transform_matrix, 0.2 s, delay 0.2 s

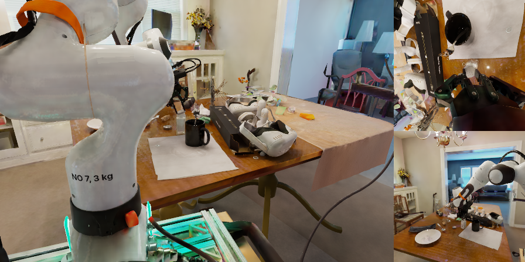R 619 -300 121, -8 -32 -94, 18 93 -33, 33. Camera -403 -35 416, 89 -30 -35, -32 -95 1
matrix: -0.981 0.176 -0.082 0.619 0.193 0.928 -0.319 -0.300 0.020 -0.328 -0.944 0.121; gripper: 0.033

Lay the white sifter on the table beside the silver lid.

matrix: -0.983 0.175 -0.062 0.620 0.186 0.930 -0.316 -0.299 0.003 -0.322 -0.947 0.130; gripper: 0.013
